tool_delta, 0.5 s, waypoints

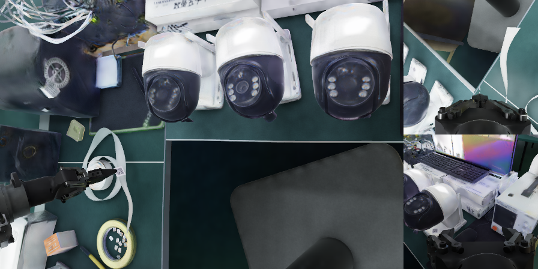R 125 504 129, -52 60 61, 76 1 65, 89. L -534 577 -22, 44 86 24, -73 50 -46, 0. Camera 693, -48 87 7, 87 49 0

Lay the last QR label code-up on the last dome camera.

L496493494503498504500
